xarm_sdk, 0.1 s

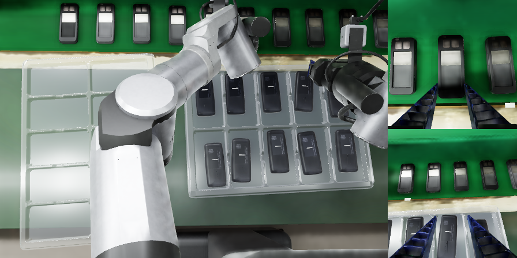R 447 -158 105, 65 0 -76, 0 -100 0, 56. L 549 93 24, 50 0 -86, 0 -100 0, 47. Camera 144 196 862, 18 -6 -98, -1 -100 6
right.set_servo_cartesian([447.0, -157.5, 105.4, -179.9, -40.2, -0.3])
right.set_gripper_position(462)
left.set_servo_cartesian([549.5, 93.3, 23.7, -179.8, -30.3, 0.0])
left.set_gripper_position(383)

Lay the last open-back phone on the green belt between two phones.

right.set_servo_cartesian([447.3, -157.1, 105.5, -179.9, -40.2, -0.4])
right.set_gripper_position(461)
left.set_servo_cartesian([551.5, 92.6, 16.7, -179.8, -30.2, -0.1])
left.set_gripper_position(291)
